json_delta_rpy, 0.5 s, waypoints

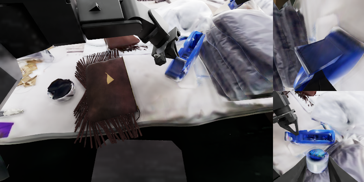R 578 -249 236, 27 43 -86, 84 -55 -1, 36. L 535 -131 65, -16 -77 -61, 13 60 -79, 0. Base. Camera 218 23 336, 52 1 -86, 2 -100 0

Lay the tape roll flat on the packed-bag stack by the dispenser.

{"right": {"position": {"x": -16.5, "y": -44.8, "z": 2.6}, "rotation": {"roll": 10.0, "pitch": -6.8, "yaw": 0.7}, "grip": 0.25}, "left": {"position": {"x": 3.4, "y": 14.6, "z": 13.0}, "rotation": {"roll": 2.0, "pitch": 0.9, "yaw": 0.9}, "grip": 0.13}, "base": {"forward": 0.0, "left": 0.0, "turn_left": -0.4}}
